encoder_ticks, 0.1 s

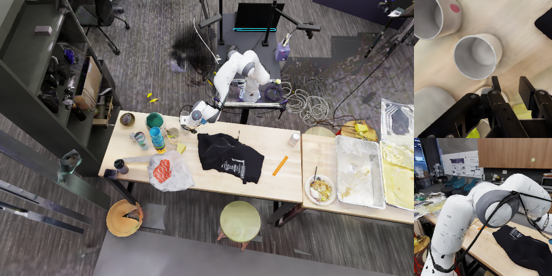R joints -46 25 0 -102 -23 126 17, 400 -512 132, -25 -21 -95, 73 61 -32, 29. Camera 1412 -373 1897, -47 0 -88, 0 100 0
1523,2328,2047,883,1788,3479,2245,29

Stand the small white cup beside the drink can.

1514,2328,2042,853,1777,3511,2249,29
